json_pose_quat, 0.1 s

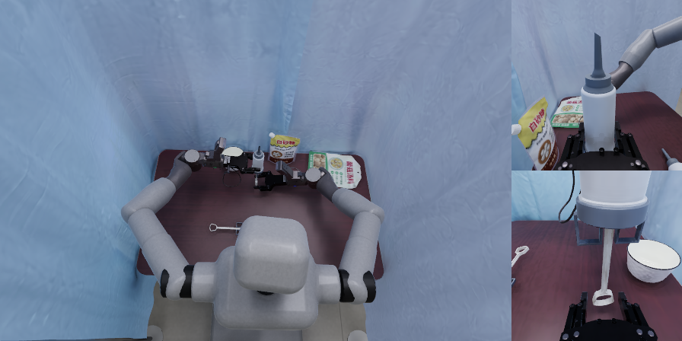R 490 23 66, 5 95 -32, 100 -5 1, 47. L 487 25 232, -5 -100 -2, -100 5 -1, 43. Camera -124 41 1285, 48 -1 -88, 2 -100 2
{"right": {"position": [0.490, 0.023, 0.066], "rotation": [0.399, -0.588, -0.561, -0.424], "gripper": 0.047}, "left": {"position": [0.487, 0.025, 0.232], "rotation": [0.503, 0.490, -0.522, 0.485], "gripper": 0.043}}

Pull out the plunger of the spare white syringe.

{"right": {"gripper": 0.052}, "left": {"gripper": 0.000}}
